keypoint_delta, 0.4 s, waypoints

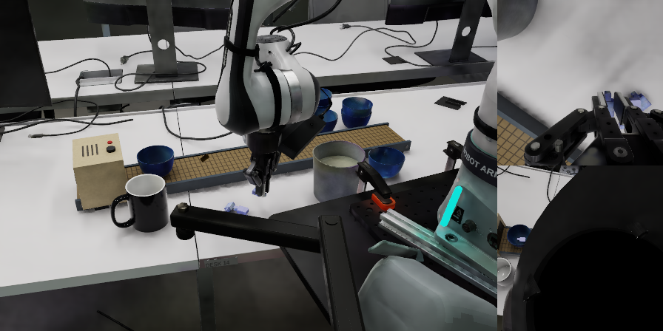R 29 611 857, -2 100 2, -53 1 -85, 16. Camera 667, 0 54 84, 100 0 0

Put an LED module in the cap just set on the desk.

R641402558488501483517500505
